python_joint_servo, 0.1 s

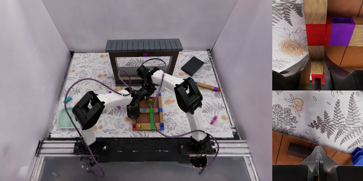R joints 38 125 97 -50 3 15, 341 -37 26, 19 9 -98, 39 -92 -1, 0. L joints -51 104 66 -49 -4 -53, 181 59 23, 8 1 -100, 4 -100 0, 20. Camera -179 23 949, 51 2 -86, 0 -100 -2
right.servo_j([0.668, 2.177, 1.688, -0.867, 0.047, 0.259])
right.gripper.move(0.000)
left.servo_j([-0.891, 1.819, 1.157, -0.862, -0.074, -0.923])
left.gripper.move(0.020)

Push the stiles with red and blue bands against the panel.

right.servo_j([0.661, 2.188, 1.737, -0.912, 0.048, 0.251])
left.servo_j([-0.893, 1.839, 1.148, -0.858, -0.090, -0.924])
left.gripper.move(0.000)
